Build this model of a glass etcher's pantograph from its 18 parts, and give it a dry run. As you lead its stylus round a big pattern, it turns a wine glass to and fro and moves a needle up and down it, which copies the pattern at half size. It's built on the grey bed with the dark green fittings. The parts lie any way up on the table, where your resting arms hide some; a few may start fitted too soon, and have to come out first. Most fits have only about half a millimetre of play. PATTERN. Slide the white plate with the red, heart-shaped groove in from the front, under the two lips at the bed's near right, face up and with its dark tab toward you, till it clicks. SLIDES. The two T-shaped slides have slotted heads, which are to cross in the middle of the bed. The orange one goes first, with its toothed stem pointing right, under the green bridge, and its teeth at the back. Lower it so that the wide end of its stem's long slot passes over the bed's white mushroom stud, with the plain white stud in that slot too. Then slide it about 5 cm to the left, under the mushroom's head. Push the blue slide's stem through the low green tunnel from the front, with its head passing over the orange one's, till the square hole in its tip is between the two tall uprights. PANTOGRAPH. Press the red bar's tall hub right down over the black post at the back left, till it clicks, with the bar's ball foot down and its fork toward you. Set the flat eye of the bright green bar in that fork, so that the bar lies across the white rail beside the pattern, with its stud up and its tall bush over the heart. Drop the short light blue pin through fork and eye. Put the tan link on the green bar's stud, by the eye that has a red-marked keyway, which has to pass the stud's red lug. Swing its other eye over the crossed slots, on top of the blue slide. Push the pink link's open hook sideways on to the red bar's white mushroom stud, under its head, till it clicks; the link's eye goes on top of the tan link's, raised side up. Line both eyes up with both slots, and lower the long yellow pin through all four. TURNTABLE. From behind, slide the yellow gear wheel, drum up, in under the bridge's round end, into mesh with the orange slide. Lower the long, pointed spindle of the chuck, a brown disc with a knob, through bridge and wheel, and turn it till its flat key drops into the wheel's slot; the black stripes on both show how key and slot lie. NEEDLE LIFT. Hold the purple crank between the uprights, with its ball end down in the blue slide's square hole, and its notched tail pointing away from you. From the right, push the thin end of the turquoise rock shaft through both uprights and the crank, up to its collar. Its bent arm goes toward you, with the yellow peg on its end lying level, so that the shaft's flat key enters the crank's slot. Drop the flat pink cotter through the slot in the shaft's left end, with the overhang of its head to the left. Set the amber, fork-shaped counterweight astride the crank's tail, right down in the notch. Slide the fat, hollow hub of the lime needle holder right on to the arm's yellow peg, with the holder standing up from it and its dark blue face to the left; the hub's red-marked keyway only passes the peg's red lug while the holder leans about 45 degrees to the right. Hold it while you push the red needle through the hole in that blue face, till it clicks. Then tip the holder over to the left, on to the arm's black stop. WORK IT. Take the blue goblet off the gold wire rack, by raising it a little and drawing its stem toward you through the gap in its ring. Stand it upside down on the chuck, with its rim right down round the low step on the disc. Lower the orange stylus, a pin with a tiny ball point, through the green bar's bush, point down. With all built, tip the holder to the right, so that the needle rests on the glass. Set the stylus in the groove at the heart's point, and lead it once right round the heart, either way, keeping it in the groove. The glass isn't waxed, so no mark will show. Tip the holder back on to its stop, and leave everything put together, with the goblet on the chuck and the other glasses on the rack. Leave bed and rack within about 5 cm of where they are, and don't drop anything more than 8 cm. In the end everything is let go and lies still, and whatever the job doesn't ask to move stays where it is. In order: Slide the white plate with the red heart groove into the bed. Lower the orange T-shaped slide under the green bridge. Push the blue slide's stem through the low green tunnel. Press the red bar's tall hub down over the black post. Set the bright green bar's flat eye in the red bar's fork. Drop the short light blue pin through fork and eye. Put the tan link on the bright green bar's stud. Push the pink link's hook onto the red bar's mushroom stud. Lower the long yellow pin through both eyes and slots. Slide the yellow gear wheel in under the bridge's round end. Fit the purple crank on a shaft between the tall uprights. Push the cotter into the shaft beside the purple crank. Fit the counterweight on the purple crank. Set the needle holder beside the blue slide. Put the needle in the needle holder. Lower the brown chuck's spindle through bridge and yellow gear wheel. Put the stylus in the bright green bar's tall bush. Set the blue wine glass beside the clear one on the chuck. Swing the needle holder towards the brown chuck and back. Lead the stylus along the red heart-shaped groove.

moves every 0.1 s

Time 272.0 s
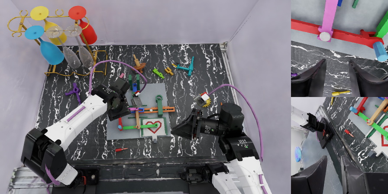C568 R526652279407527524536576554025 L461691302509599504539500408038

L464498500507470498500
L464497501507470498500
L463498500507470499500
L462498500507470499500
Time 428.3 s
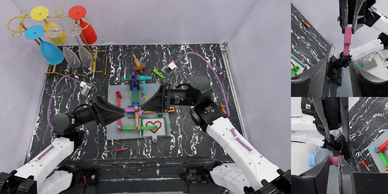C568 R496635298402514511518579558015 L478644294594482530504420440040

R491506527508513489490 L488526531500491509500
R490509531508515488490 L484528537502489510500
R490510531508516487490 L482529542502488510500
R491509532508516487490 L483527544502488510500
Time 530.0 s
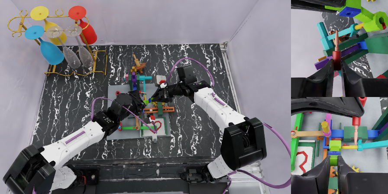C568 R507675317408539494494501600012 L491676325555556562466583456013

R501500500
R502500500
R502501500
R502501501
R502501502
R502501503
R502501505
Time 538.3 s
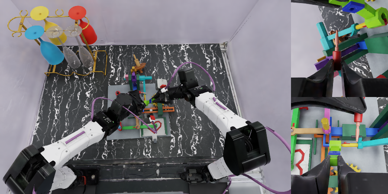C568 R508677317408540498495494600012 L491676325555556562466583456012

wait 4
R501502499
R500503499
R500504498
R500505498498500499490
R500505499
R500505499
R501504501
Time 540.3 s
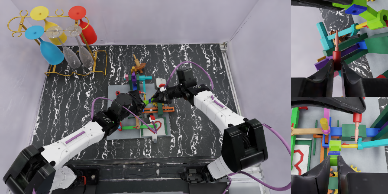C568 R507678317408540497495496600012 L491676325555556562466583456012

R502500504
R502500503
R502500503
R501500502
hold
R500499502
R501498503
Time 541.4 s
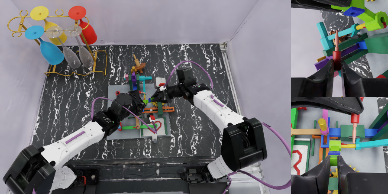C568 R507678318408540497495496600012 L491676325555556562466583456012

R501498507
R501497507
R501497507502501500490
R500499505
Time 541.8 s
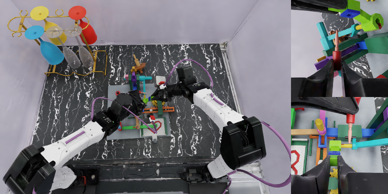C568 R507677320408540497495496600012 L491676325555556562466583456012

R500499504
R500499503
R501499503
R501499503
R501499503
R501499503
R501499502
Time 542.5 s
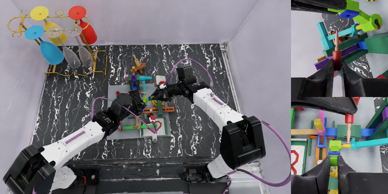C568 R507677320408540498495495600012 L491676325555556562466583456012

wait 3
R500500502
R500500503
R500500505501501500490
R500500506
R500501507
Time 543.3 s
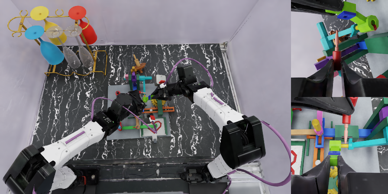C568 R507677322408539498496494600012 L491676325555556562466583456012

R500501508
R500501508
R500501507501501500490
R500501506
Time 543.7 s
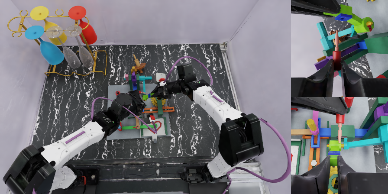C568 R507677324408539499496494600012 L491676325555556562466583456012

R500501506
R500501506
R500500506
R500500504
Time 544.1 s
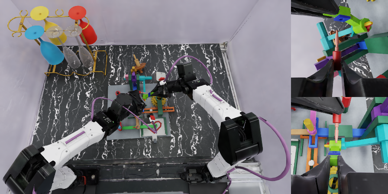C568 R507677325408539500497493600012 L491676325555556562466583456012

R500500503
R500500502
hold
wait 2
L500501500
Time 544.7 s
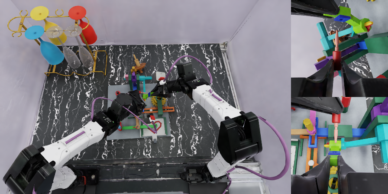C568 R507677325408539499497493600012 L491676325555556562466583456012

L500502499500499501490
L501504499
L501506499499498502490
L502507499499497502490
L502507499500497502490
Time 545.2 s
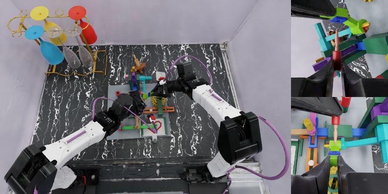C568 R507677325408539499497494600012 L491677325555557562465582455012

L503504499500497501490
L503502500500497500490
L503501501
L504500501
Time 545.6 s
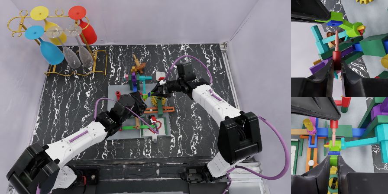C568 R507677325408539499497494600012 L492679324553558561463581455013

L505499502500497499490
L505497502501497498490
L505496502501497498490
L504493503502497498490
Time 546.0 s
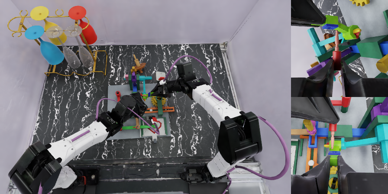C568 R507677325408539499497494600012 L493681324553559561463581454012

L504492503502498497490
L504492504502498497490
L504492504502498497490
L503493503502498497490
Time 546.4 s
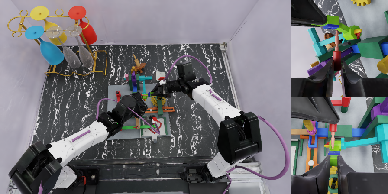C568 R507677325408539499497494600012 L493680324553559562464581454013

L503493503501498498490
L502495502
L501496502
hold
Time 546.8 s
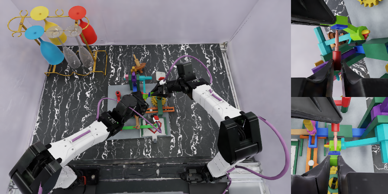C568 R507677326408539499497494600012 L494678325553557563466582455012

L499503499
L499503499
L499503499
L499503499
L499502499
L499502499
L499502499
L499502499
L499502499
L499503499
L499504498
L500504498
L500505498
L501505498499501501490
L502505498
L503504499
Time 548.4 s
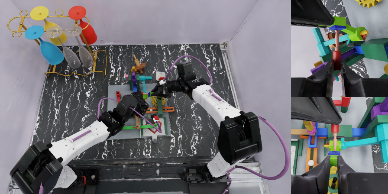C568 R507677326408539499497494600012 L494679325553557563466582454012

L504504499
L504503499
L505501500
L505501500500501500490
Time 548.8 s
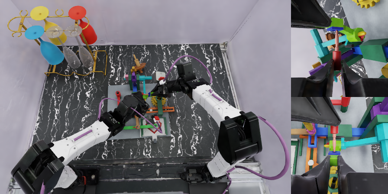C568 R507677326408540500497494600012 L494680325552558563465582454013

L506501500
L506501500
L505501499
L505501499
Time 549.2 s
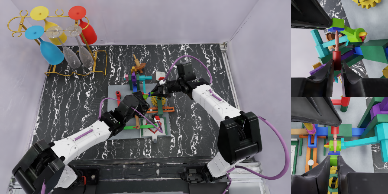C568 R507677326408540500497494600012 L495680325552558563465582454013

L505501499
L505501499
L504501499
L504501499
L504501499
L503501499
L503501498
R499499499 L503501498
R499499499 L503501498
L502501498
L498500500
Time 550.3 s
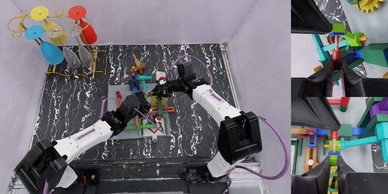C568 R507677326408540500497494600012 L496680325553558562465582454013

L497499499
L497499499
R498498499 L499500499499501500490
R497497499501499501490 L501501498
R497496499 L503502498499502500490
R497496499501499502490 L506503497
R497495499 L508503497
R497495500502499502490 L509504497499503500490
R498495500502499502490 L511505497499503500490
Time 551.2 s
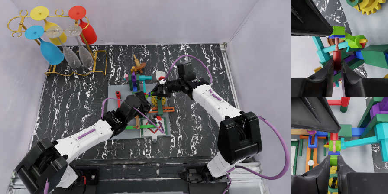C568 R507677326408539500497494600012 L497680325553558562465582455013

R498495500502499502490 L511505497
R498495500502499502490 L511505497
R498495500502499502490 L511505497
R498496500502499502490 L511505497
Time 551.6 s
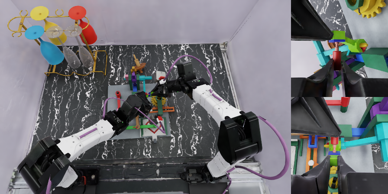C568 R507677326408539500498495600012 L499681325554558561464582455013

R498496500502499502490 L512505497
R498496500502499502490 L512505497
R498496500502499502490 L511505497
R498496500502499501490 L510505497
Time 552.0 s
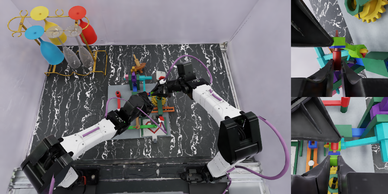C568 R507677326408539500498495600012 L501682325555558561464582455013

R498496500502499501490 L509504497
R497494499503498502490 L509503496499502500490
R496493499503497502490 L509503495
R495492498503497503490 L510504494498503500490
R494490498503497503490 L511503493498504500490
R494491498503497503490 L511503493498504500490
R494491498503497503490 L511504493498504500490
R496493499503498502490 L508503495499502500490
R498495500502498501490 L506502497
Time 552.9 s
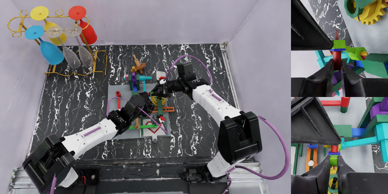C568 R507677326408539500498495600012 L501682325555558561464581455013

R499496500 L505502497499501500490
R500497501502499500490 L503501499500500501490
R502500501501500499490 L501501500500499501490
R503500502 L501501501
R503500502 L501501500
R503500501
R502500501
hold
L501501500500499501515
L500501500500499501515
